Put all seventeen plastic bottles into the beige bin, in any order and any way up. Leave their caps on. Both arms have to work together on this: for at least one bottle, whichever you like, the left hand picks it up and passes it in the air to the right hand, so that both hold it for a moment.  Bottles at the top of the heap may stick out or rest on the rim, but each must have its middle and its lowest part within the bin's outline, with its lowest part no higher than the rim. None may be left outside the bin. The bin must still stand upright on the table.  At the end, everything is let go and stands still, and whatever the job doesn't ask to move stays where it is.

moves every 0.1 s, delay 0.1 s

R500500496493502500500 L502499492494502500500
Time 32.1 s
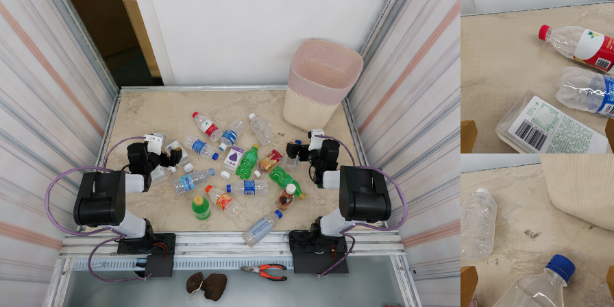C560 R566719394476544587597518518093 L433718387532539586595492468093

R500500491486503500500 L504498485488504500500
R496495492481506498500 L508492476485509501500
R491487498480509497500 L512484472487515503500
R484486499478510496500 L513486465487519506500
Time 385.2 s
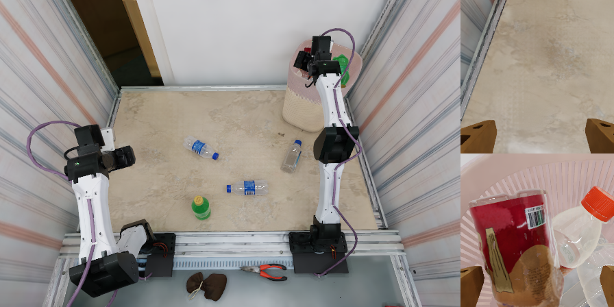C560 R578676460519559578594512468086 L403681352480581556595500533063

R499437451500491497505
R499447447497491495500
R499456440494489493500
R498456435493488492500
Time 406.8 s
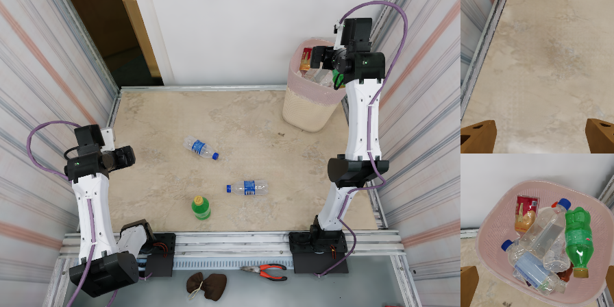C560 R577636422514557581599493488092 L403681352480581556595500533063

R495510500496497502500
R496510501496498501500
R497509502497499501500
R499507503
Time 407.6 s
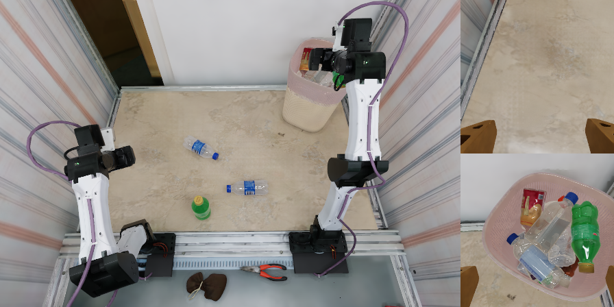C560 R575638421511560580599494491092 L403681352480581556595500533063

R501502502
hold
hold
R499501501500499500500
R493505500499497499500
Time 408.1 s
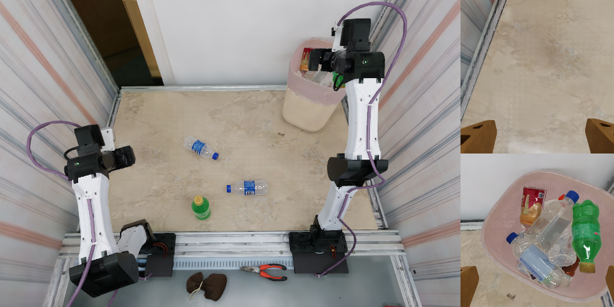C560 R575639421511560579599494491092 L403681352480581556595500533063

R485511499497493497500
R476515497496487495500
R465514493496481494500
R456513488497475493500
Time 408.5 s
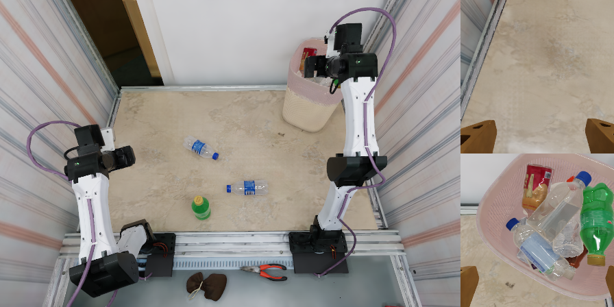C560 R572650421508568572600491497092 L403681352480581556595500533063

R450512481498471493500
R446513474499467493500
R443516469499464493500
R441522464499462494500
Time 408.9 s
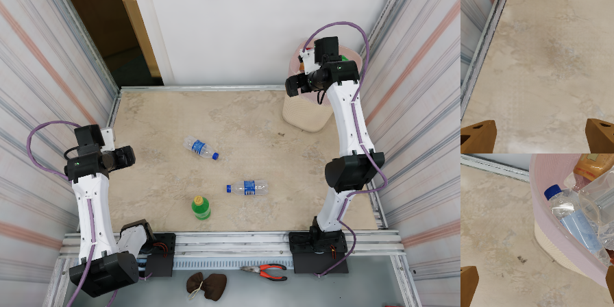C560 R557665415494578562596486526092 L403681352480581556595500533063

R441527459499459494500
R443532453499458495500
R446532447500457497500
R450532442500457499500
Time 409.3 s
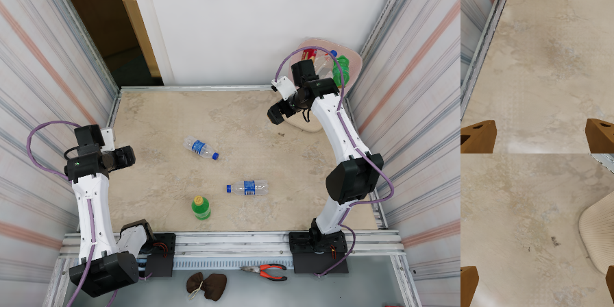C560 R540683399479587545577486562092 L403681352480581556595500533063

R455531439500457501500
R460530437501458503500
R466530435500459504500
R472527435500462505500
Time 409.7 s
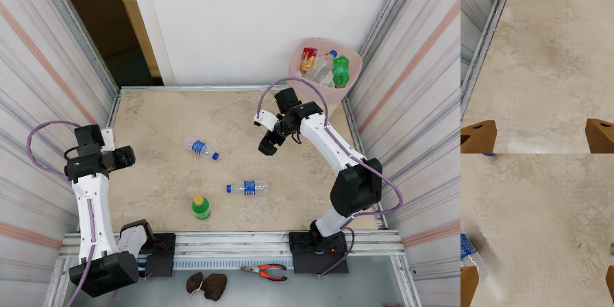C560 R528701376467591524545493589092 L403681352480581556595500533063

R476523439501465507500
R481519443501468508500
R485515449501472508500
R488510458501476508500
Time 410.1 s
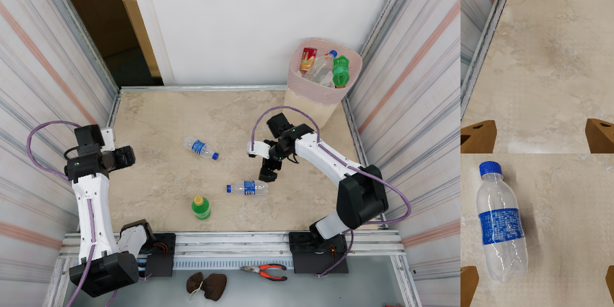C560 R524714355461592506514500599092 L403681352480581556595500533063

R490504467502481508500
R492498478502486507500
R493492487503491506500
R493490492502494506500
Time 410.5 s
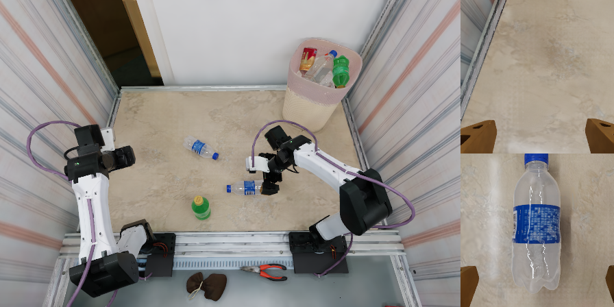C560 R523719346458591498498501600092 L403681352480581556595500533063

R494490493502496505500
R495490493501497504500
R496490493501497504500
R496490493501497504500
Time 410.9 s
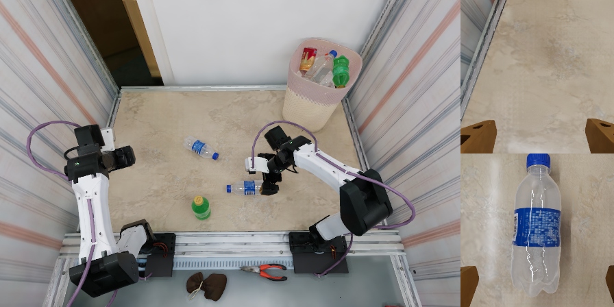C560 R523718346456590498496500600092 L403681352480581556595500533063

R497492494500497503500
R498496494
R500499496
R501500497
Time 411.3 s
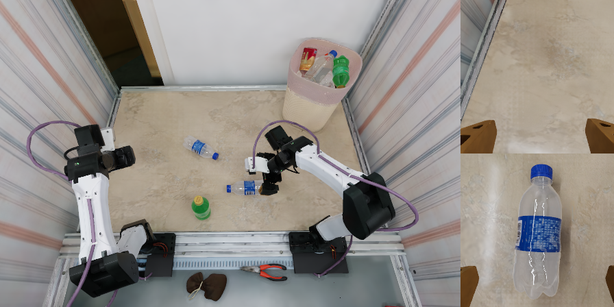C560 R521716345453588499493498600092 L403681352480581556595500533063

R501500498
R501500499
hold
hold
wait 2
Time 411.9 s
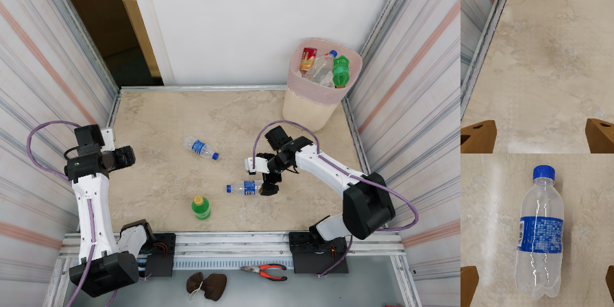C560 R521716344453588498493498600092 L403681352480581556595500533063

hold
hold
hold
hold
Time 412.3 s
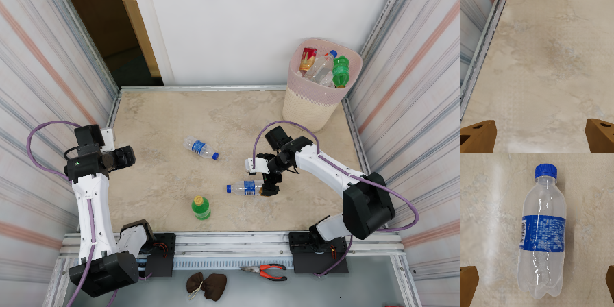C560 R521716344454589497493499600092 L403681352480581556595500533063

R490510508504503502495
R481521513508506503495
R483522513507506503495
R487529511505507502500
R489531512504508501500
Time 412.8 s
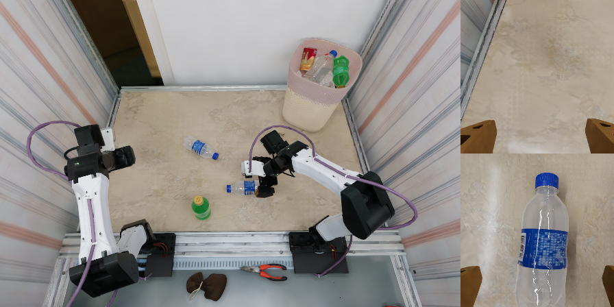C560 R517719344451587499493497600087 L403681352480581556595500533063

R490534508503507500500
R490534507502505499500
R492529509503505500500
R493527509504504500500
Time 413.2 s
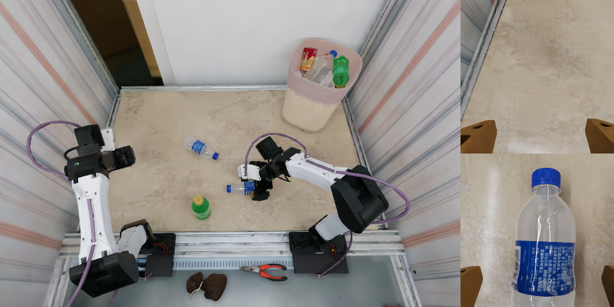C560 R514728343451587499496498600086 L403681352480581556595500533063

R497526506503504498500
R500526503501504497500
R502520504501504497495
R503515504502504498495
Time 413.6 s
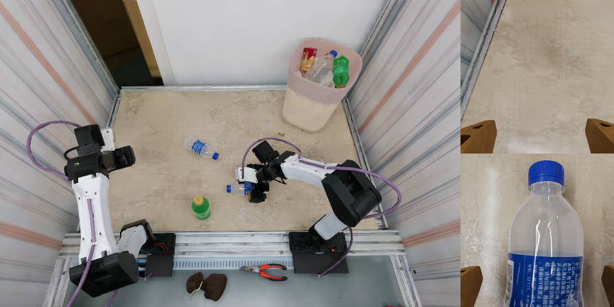C560 R513733343452588499496499600085 L403681352480581556595500533063

R502511505503504498492
R503510505503503499492
R503510504502503498492
R504510504502503498492
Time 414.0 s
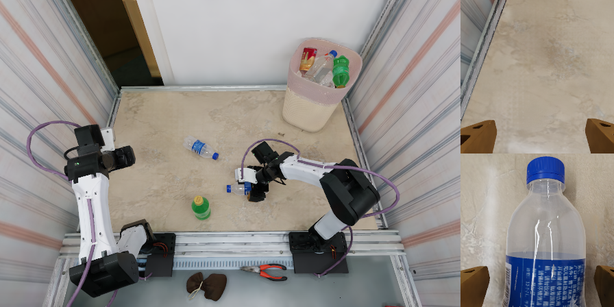C560 R512735343452588499497499600073 L403681352480581556595500533063

R503508504502503498492
R502505504502502499492
R500502503501501500492
R500501501501501500492
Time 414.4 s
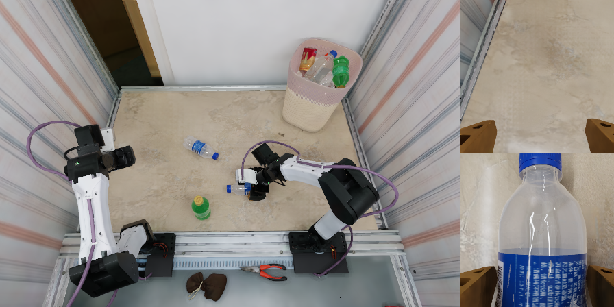C560 R513736344454589502499498600062 L403681352480581556595500533063

R500501500500500500492
R500500499500500500492
R501500499500500500495
R501500499500500500495
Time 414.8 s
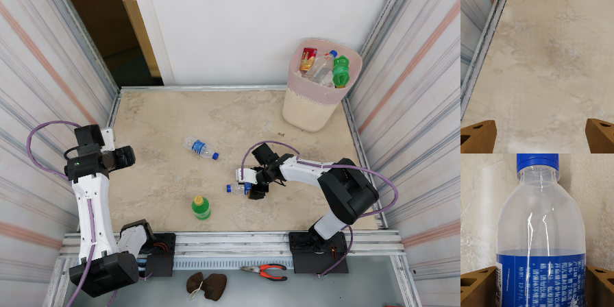C560 R513737344453588503500497600056 L403681352480581556595500533063

R501500499500500500506
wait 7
R506491492496500497500
R511482485492500495500
R513467493493503496500
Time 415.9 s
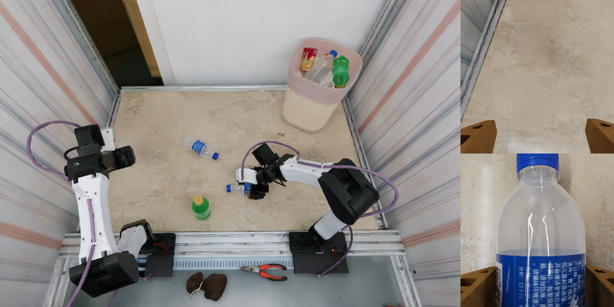C560 R514737343454589502500498600056 L403681352480581556595500533063

R511454504496505499500
R511443522501510503500
R517440531503515505500
R523441534503518505500
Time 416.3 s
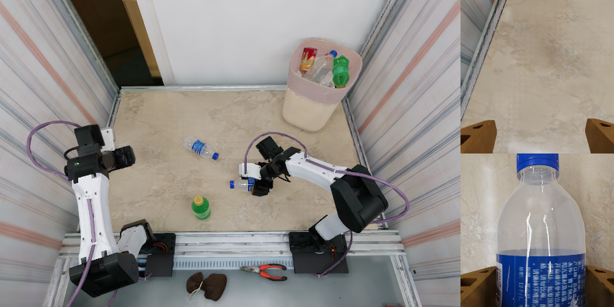C560 R518724348454589505508498600056 L403681352480581556595500533064

R525442535503519505500
R525442537504520506500
R526442538504520506500
R527441538505520507500
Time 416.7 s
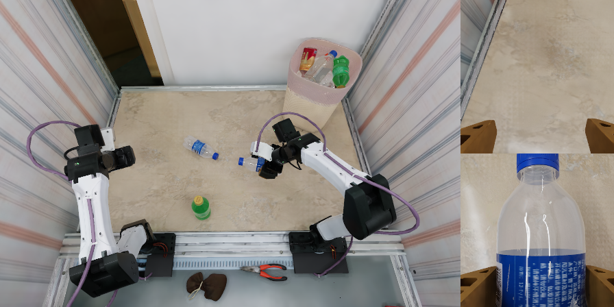C560 R525711360453587518527495596056 L403681352480581556595500533064

R527441539505520507500
R528441539506520507500
R528441539506521507500
R529443539506521506500
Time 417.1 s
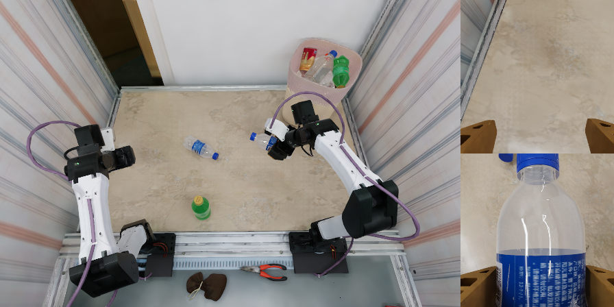C560 R535694376455581537551490585056 L403681352480581556595500533064

R531447540505522506500
R533451542504522505500
R535454542503523505500
R536454542504523505500
